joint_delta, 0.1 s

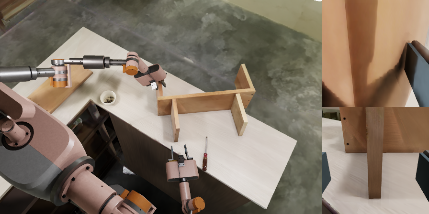R joints 90 -44 -116 -91 -19 -24 57, 420 -320 100, 76 64 -9, 65 -76 0, 60. L joints -145 -108 154 -44 -39 62 85, 647 -53 146, 28 -33 -90, -57 70 -44, 43. Camera -19 -521 1362, 40 28 -87, 57 -82 0

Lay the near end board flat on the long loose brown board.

R500500500500500500500501 L498500500501501501501457
